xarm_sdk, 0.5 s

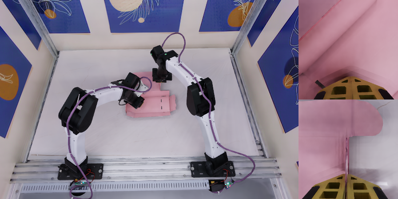R 467 -80 66, 22 8 -97, -2 -100 -8, 1. L 353 36 17, 19 -37 -91, -69 -71 14, 0. Camera -179 -11 955, 51 -1 -86, -2 -100 0
right.set_servo_cartesian([466.7, -79.8, 66.2, -175.3, -12.3, -1.9])
right.set_gripper_position(10)
left.set_servo_cartesian([353.1, 36.1, 16.8, 171.0, -23.2, -40.3])
left.set_gripper_position(0)

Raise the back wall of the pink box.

right.set_servo_cartesian([451.2, -79.1, 61.5, -183.4, -10.2, -1.1])
right.set_gripper_position(0)
left.set_servo_cartesian([343.9, 42.8, 6.2, 170.6, -20.4, -40.2])
